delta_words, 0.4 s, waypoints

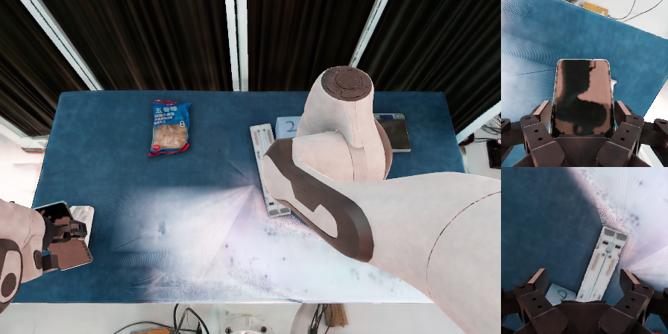R 131 706 285, -1 100 1, -87 0 -49, 85. L -406 741 129, -5 100 8, -95 -2 -30, 73. Camera 870, 1 93 38, 100 -1 0

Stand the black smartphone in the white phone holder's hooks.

R left 53 down 49 away 47 tipnear 1 cw 13 L left 20 up 2 away 16 tipaway 12 cw 17 tipleft 1 close 40
